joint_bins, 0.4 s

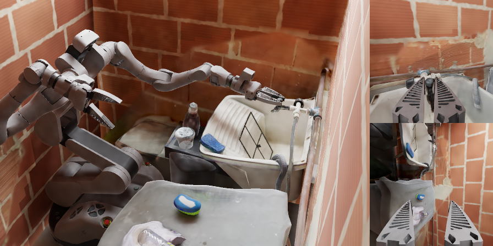R joints -99 -46 124 -167 28 -38 70, 328 -344 292, 94 -2 -35, 35 -3 94, 119. L joints 12 25 13 -90 -26 38 -4, 864 201 149, 97 -24 -10, -24 -96 -10, 31. Camera 983 -1406 1088, -28 78 -56, 94 34 0

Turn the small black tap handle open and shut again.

128 128 128 128 128 128 128 253 102 151 141 180 126 93 51 63
